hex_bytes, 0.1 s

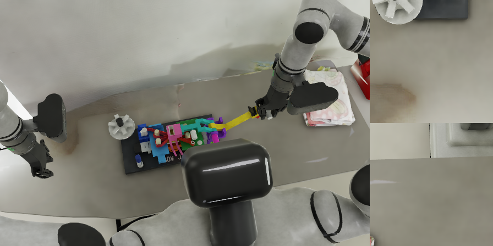R 222 723 420, 0 100 0, -98 0 -21, 24. L -340 738 278, 0 100 0, 22 0 -98, 32. Camera 870, 0 88 48, 100 0 0

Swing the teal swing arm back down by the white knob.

7FE7FD7AC8008008009B78008008008008008007C3
